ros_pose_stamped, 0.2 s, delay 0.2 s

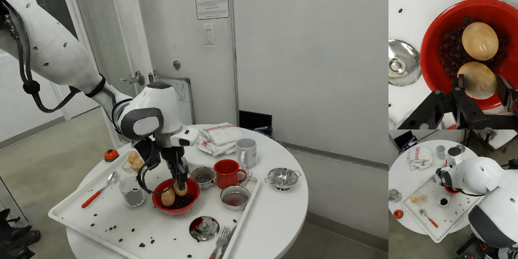R 615 -79 94, -1 0 -100, 48 88 0, 40. Camera 154 -534 620, 70 54 -46, 55 -82 -13
pose: {position: {x: 0.6147, y: -0.0795, z: 0.0945}, orientation: {x: -0.245, y: -0.970, z: 0.002, w: 0.002}}
gripper: {position: 0.0398}

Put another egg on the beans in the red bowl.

pose: {position: {x: 0.6208, y: -0.0812, z: 0.0773}, orientation: {x: -0.244, y: -0.970, z: 0.002, w: 0.002}}
gripper: {position: 0.0000}
